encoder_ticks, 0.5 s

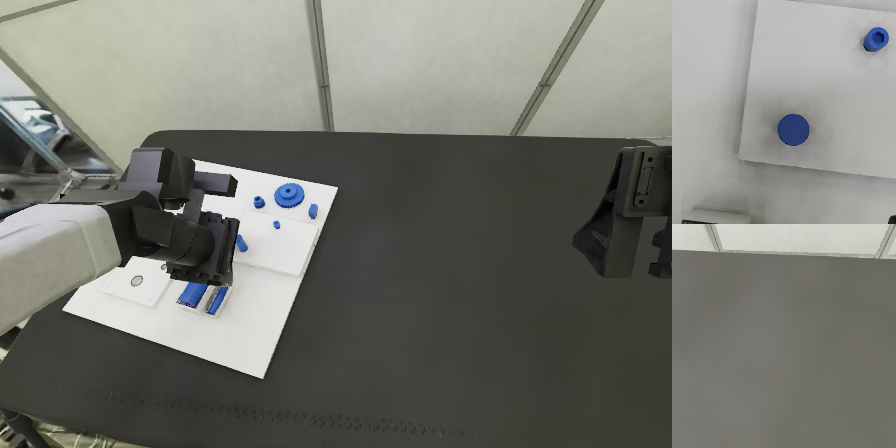R joints 1 71 72 -41 0 0, 338 -246 238, 76 1 -65, 2 -100 0, 73. L joints -2 105 72 -35 2 6, 379 238 48, 38 -4 -93, -14 -99 -1, 34. Camera 161 7 526, 57 8 -82, 4 -100 -6
2056,2861,2863,1584,2050,2045,73,2029,3246,2870,1652,2069,2115,34

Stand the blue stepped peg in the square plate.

2056,2861,2863,1584,2050,2045,74,2011,3188,2805,1797,2051,2052,33
